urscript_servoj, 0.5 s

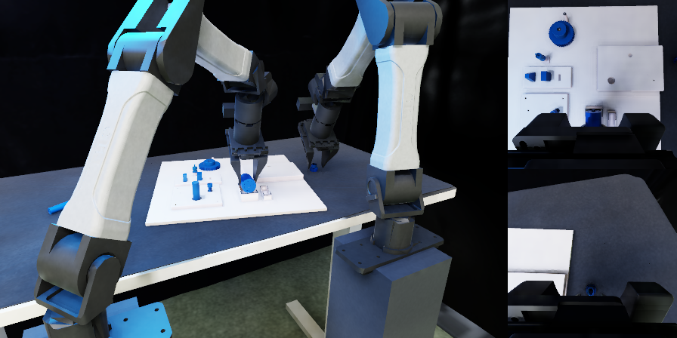R joints -15 98 56 -14 0 0, 365 -346 26, 54 -14 -83, -26 -97 0, 39. L joints -52 125 103 -51 -13 -34, 295 -100 48, 36 -9 -93, -27 -96 -2, 29. Camera -364 195 344, 85 -40 -35, -43 -90 -1
servoj([-0.2603, 1.7083, 0.9762, -0.2476, 0.0025, 0.0015]) # right
rq_move(121) # right
servoj([-0.9090, 2.1738, 1.7970, -0.8909, -0.2294, -0.5876]) # left
rq_move(155) # left

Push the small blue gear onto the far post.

servoj([-0.2584, 1.7223, 0.9811, -0.2068, 0.0033, 0.0033]) # right
rq_move(120) # right
servoj([-0.9278, 2.1008, 1.6372, -0.7128, -0.2847, -0.5875]) # left
rq_move(255) # left
